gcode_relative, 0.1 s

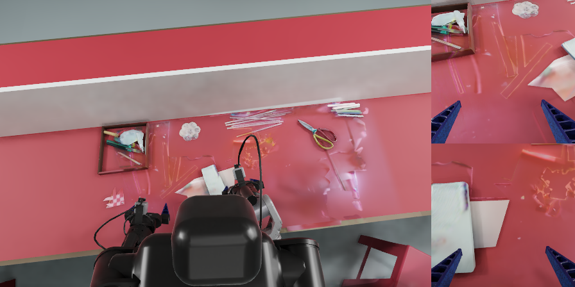R 314 -127 89, 57 13 -81, 25 -97 3, 103. L 239 230 118, 80 -10 -60, -13 -99 -1, 103. Camera 45 -28 1230, 37 -1 -93, -4 -100 -1

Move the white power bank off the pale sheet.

T1 G91 G1 X-0.5 Y10.6 Z-5.6 A0.0 B2.7 C0.5 S103.4
